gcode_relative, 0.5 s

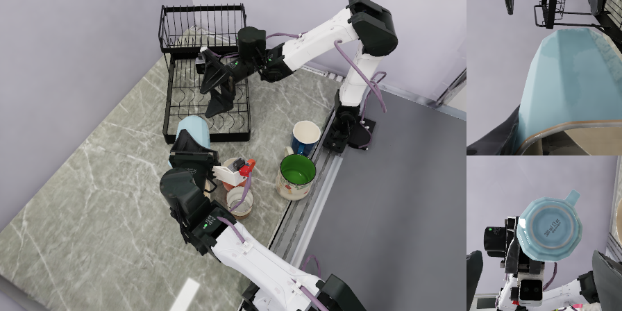R 335 -19 278, 42 91 -3, -4 -1 -100, 87. L 306 109 304, 35 -93 -7, -11 3 -99, 14. Camera 32 390 862, 25 -44 -86, -88 -47 -1

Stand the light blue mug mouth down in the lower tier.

T1 G91 G1 X0.4 Y0.4 Z-1.0 A0.1 B-0.1 C0.1 S86.5
T2 G91 G1 X0.5 Y-0.1 Z0.1 A0.0 B0.1 C-0.1 S0.0
